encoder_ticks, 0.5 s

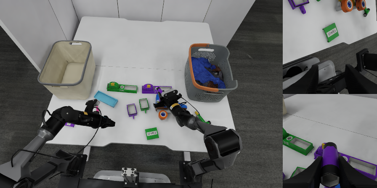R joints 21 91 -33 -8 -31 4, 383 -139 173, 82 42 -39, 45 -89 0, 22. L joints -17 58 -40 -43 61 4, 162 117 235, 14 -66 -73, -17 -75 64, 36. Camera -98 -29 973, 51 1 -86, 5 -100 2
2290,3087,1669,1959,1700,2089,22,1853,2704,1588,1562,2737,2091,36

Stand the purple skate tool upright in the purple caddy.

2224,3305,1532,1895,1486,2110,10,1853,2704,1588,1562,2737,2091,35
